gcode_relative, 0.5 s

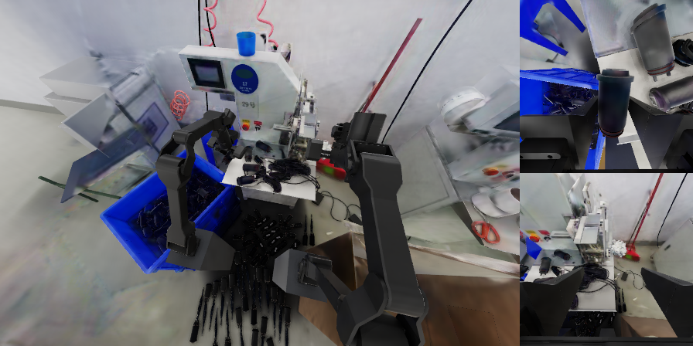R 356 -227 278, 77 0 -64, 0 -100 0, 86. L 432 194 56, 9 -2 -100, -25 -97 0, 38. Camera -23 -58 664, 53 11 -84, 20 -98 0

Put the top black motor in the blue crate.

T2 G91 G1 X-31.8 Y120.2 Z7.7 A1.1 B-2.8 C9.7 S22.0
